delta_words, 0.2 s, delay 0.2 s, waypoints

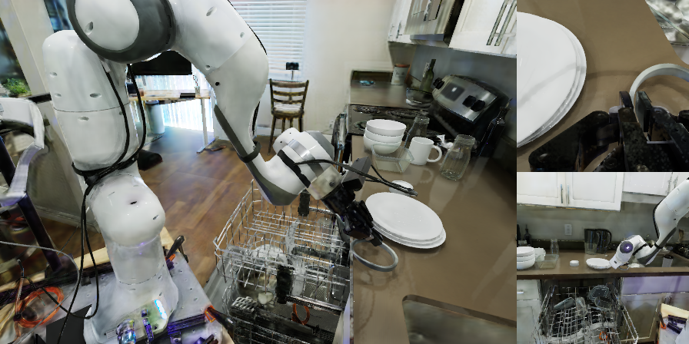R 298 440 464, 68 62 -40, -50 -1 -87, 8. Camera 484, 1 48 88, 100 -2 0

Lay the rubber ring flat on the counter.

R right 14 down 20 away 2 tipaway 2 ccw 1 tipright 1 close 8
